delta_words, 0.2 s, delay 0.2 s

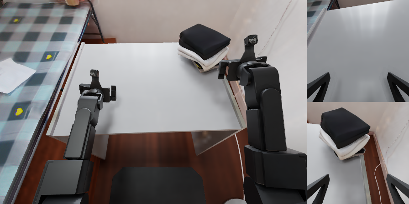R 312 382 389, 12 53 84, 99 -17 -3, 99. L -241 518 382, -9 54 84, 99 13 2, 99. Base. Camera 572, 0 86 50, 100 0 0

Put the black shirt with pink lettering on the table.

R right 0 L right 0 B520500500
